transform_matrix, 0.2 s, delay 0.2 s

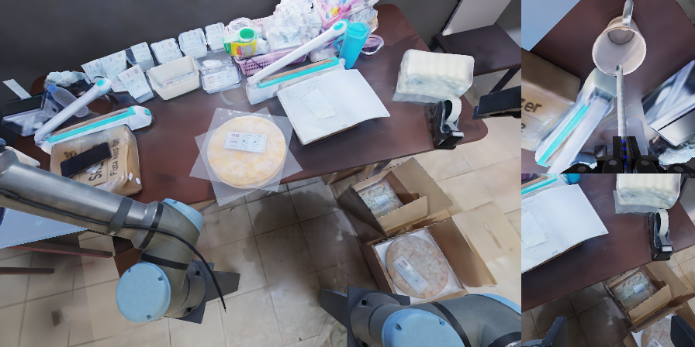R 368 -339 427, 47 -1 -88, -1 -100 0, 87. L 319 1008 279, 43 -20 -88, 42 91 0, 7. Camera 80 -10 760, 39 14 -91, 15 -98 -8
right matrix: 0.881 -0.014 0.472 0.368 -0.010 -1.000 -0.010 -0.339 0.472 0.004 -0.881 0.427; gripper: 0.087
left matrix: -0.798 0.422 0.429 0.319 0.370 0.906 -0.203 1.008 -0.475 -0.003 -0.880 0.279; gripper: 0.007

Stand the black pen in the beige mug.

right matrix: 0.882 -0.014 0.471 0.368 -0.010 -1.000 -0.010 -0.339 0.471 0.004 -0.882 0.427; gripper: 0.088
left matrix: -0.799 0.420 0.431 0.315 0.370 0.907 -0.200 1.011 -0.475 -0.001 -0.880 0.252; gripper: 0.000
